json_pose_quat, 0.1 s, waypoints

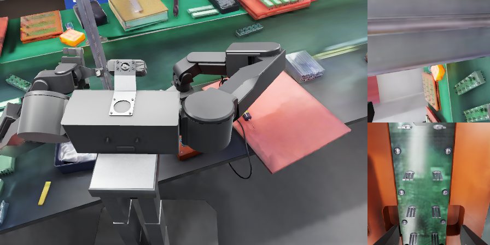R 366 -127 53, 1 0 -100, 91 42 1, 51. L 364 237 257, 93 -2 -35, -35 -1 -93, 100. Camera -439 -155 928, 62 2 -78, 2 -100 -1
{"right": {"position": [0.366, -0.127, 0.053], "rotation": [0.005, 0.536, 0.844, 0.004], "gripper": 0.051}, "left": {"position": [0.364, 0.237, 0.257], "rotation": [0.395, -0.580, 0.584, -0.409], "gripper": 0.100}}

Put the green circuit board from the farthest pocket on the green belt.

{"right": {"position": [0.364, -0.128, 0.042], "rotation": [-0.005, 0.537, 0.844, 0.001], "gripper": 0.050}, "left": {"gripper": 0.099}}
